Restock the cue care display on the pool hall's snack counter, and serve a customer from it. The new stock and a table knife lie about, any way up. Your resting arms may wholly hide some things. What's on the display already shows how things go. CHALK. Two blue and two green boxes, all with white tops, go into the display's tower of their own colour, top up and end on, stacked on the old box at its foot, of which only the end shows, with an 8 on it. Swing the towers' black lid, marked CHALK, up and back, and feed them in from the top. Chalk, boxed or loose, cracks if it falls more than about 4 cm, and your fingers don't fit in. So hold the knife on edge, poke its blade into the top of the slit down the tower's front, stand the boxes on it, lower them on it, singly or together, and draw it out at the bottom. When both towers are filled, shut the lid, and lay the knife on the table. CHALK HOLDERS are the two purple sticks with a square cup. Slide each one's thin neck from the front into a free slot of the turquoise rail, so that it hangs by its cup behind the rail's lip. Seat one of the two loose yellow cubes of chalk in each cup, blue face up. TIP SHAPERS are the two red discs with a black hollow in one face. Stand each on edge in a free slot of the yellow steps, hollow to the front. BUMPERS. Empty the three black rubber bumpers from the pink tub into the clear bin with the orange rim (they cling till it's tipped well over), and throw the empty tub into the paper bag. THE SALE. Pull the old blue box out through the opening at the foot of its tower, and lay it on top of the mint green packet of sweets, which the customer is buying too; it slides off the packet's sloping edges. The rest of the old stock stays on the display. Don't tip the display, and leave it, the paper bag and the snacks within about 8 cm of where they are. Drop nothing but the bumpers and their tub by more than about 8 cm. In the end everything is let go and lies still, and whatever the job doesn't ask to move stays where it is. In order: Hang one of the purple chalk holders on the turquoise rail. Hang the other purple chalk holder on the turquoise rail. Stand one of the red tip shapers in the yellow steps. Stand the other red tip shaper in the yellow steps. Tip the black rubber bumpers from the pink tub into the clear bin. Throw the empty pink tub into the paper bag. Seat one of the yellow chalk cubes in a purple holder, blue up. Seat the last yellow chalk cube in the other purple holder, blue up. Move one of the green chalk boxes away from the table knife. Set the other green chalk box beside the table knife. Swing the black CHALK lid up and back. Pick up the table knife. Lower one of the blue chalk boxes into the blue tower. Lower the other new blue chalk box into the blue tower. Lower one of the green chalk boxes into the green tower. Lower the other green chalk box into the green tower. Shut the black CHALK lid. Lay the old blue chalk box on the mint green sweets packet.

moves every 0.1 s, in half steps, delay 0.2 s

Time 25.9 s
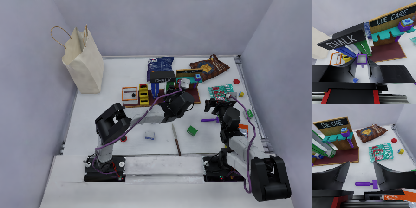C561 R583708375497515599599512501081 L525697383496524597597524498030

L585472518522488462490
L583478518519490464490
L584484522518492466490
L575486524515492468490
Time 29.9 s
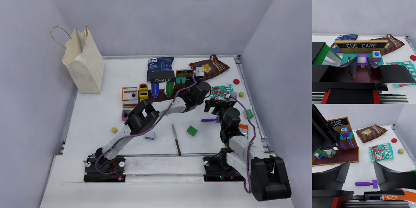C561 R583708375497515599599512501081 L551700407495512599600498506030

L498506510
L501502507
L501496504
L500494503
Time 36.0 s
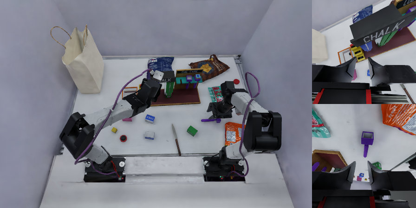C561 R580729359497600508505508400039 L495696383515549586594518473039

R501512480483506502500 L501506499
R501516477483506502500 L501506499
R501512480484506501500 L501506499
R502506482487504501500 L500504500
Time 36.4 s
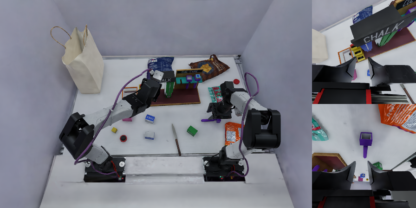C561 R580731358497600505502505400039 L495696383515549586594518473039

R502502482490504501500
R501500483490504501500
R501500483490502501500
R501500483490502501500
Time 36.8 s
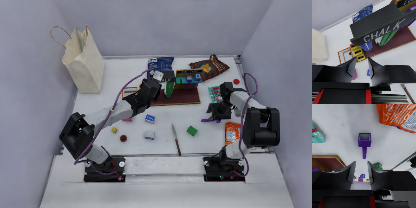C561 R580731358497600504502504400039 L494696383515549586594518473039

R501500483490502501500
R502500487493502501500
R502498493
hold
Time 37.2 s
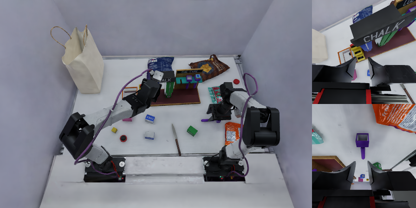C561 R580732356497600500501501400039 L495696383516549586594518473039

hold
R500496503
R500498506
R500498503
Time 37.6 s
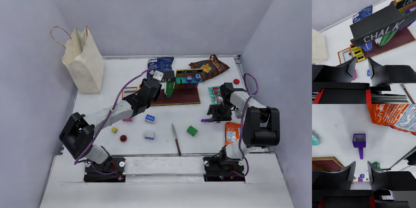C561 R580731356497600499500499400039 L495696383516549586594518473039

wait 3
R500516508504498499500
R501528513506498498500
R501538516509498498500
R501538510506498498500
R500538500
R500536494
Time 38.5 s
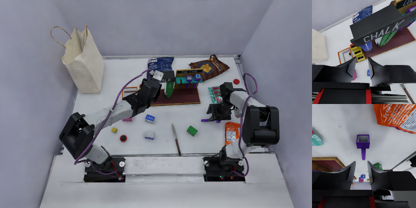C561 R580734358497600502500502400039 L495696383516549586594518473039

R499536490499498499500
R499536490
R499534490
R498534486496498498500
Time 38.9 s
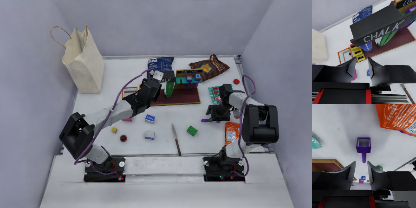C561 R580737358497600502500502400039 L495696383516549586594518473039

R498532483
R499528484
R501522486
R501518489
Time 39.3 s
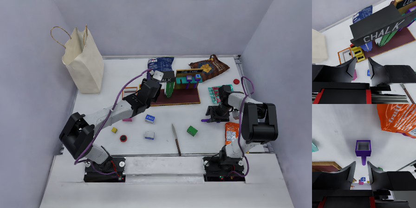C561 R580739358497600502500502400039 L495696383516549586594518473039

R499516487
R499516487
R499518487
R501514489
R502510493
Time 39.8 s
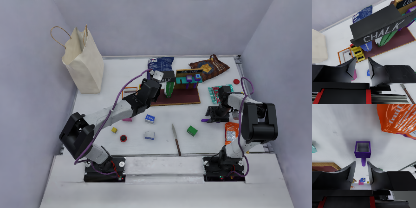C561 R580740357497600502500502400039 L495696383516549586594518472039

R501504499
hold
hold
R501500499499500499467
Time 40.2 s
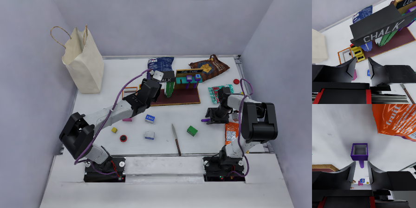C561 R580741356497600501500501400039 L495696383516549586594518472039

R501500499499500499467
R500500497499500499478
R500500497499500499492
R500500497499500499492
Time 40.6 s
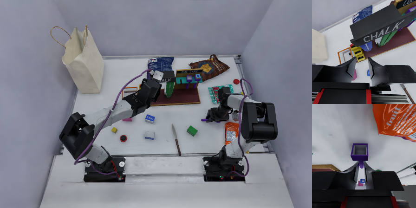C561 R580742357497600501500501400015 L495696383516549586594518472039

R500500497499500499492
R503482503501496499490
R504466507504494496490
R500444524515482492490
R498424542528472489490
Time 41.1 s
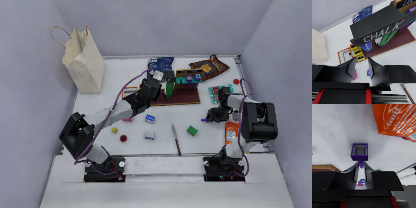C561 R580741356497600501500501400015 L495696383516549586594518472039

R490422552536462487490
R484434549535458485490
R482456534529454482490
R483468532528454480490
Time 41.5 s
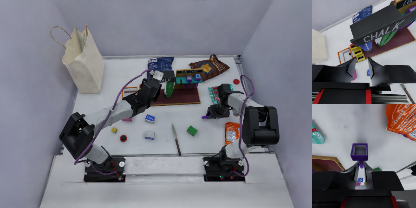C561 R579734360503599511514510401015 L495696383516549586594518472039

R482468537534452481490
R482466543537452481490
R482466546539454481490
R479468546541454480490
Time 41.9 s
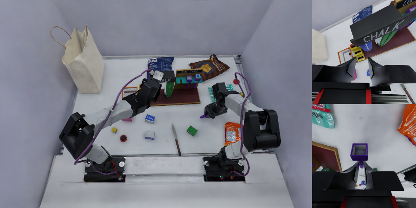C561 R576732362508597521536517408015 L495696383516549586594518472039

R479468548542454478490
R476464551545454479490
R475460557545456479490
R474458558547458477490
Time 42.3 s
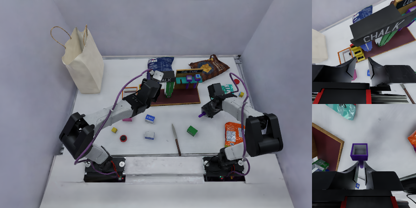C561 R573731364510594533554523419015 L495696383516549586594518472039

R472456559549458477490
R471454558549460477490
R470450559552460478490
R467446562555462478490
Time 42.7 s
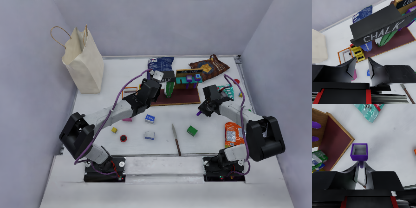C561 R570729368511587549572527436015 L495696383516549586594518472039

R464444564558464478490
R461440564558464478490
R459434566561466478490
R457428565562468480490
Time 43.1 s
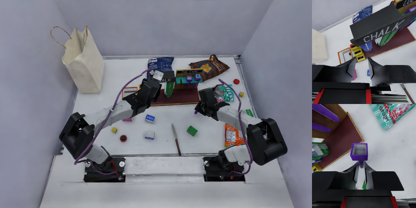C561 R565728373508575566587527459015 L495696383516549586594518472039

R454424565565472480490
R451418565566474481490
R449414566570478483490
R450416564570482483490
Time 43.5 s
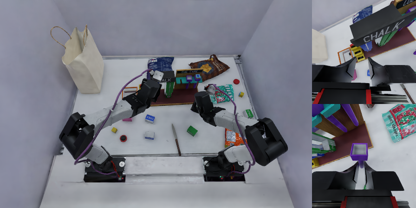C561 R559724378503558581595522480015 L495696383516549586594518472039

R450416561570486486490
R446410559570488489490
R443404559570490491490
R440404556567492494490
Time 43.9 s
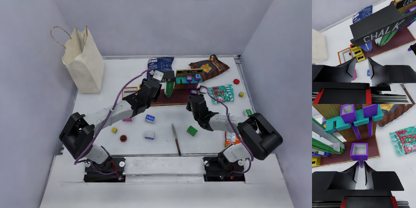C561 R552721383499538592599514495015 L495696383516549586594518472039

R439416555560492495490
R439428555553492496490
R452426548544494501490
R460426554538496506490
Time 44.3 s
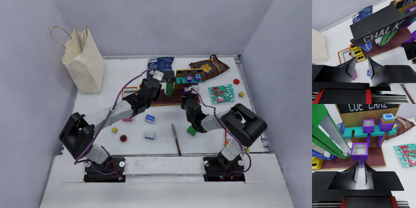C561 R544720388496522598600504503015 L495696383516549586594518472039

R470428556532498509490
R473440556526498509490
R485458546518498505490
R491464535515498505490
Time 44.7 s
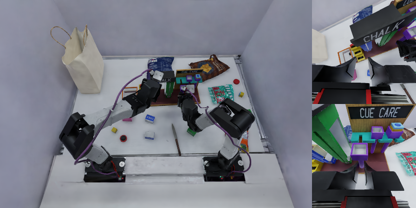C561 R540718394495514599600501505015 L495696383516549586594518472039

R497464530512498505490
R496468528512498505490
R493468528511496506490
R493474528510496505490
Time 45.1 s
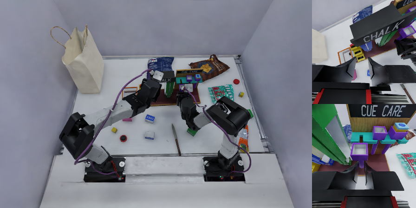C561 R541720395496515599600499504015 L495696383516549586594518472039

R493472528510496505490
R491470526510496505490
R487466525510494505490
R486464523511494506490
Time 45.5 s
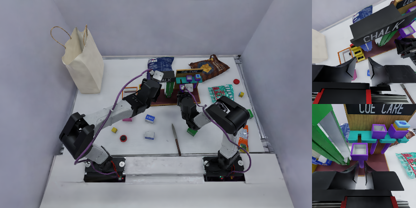C561 R542721396497516599600498503015 L495696383516549586594518472039

R487464522511496506490
R487462522511496506490
R489466521511496506490
R492474512510496505490
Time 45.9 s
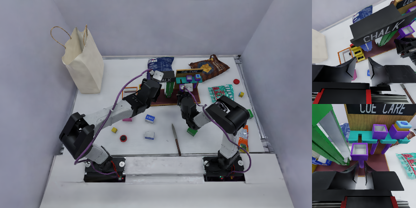C561 R541720397496515599600498504015 L495696383516549586594518472039

R495482507507498505490
R497486503505500503490
R499490501
R499492501
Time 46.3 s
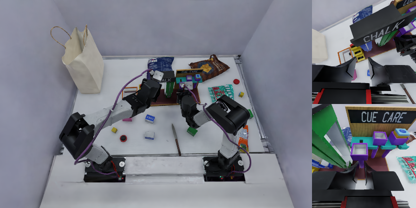C561 R540718398495513599600499505015 L495696383516549586594518472039

R500496500
hold
hold
hold
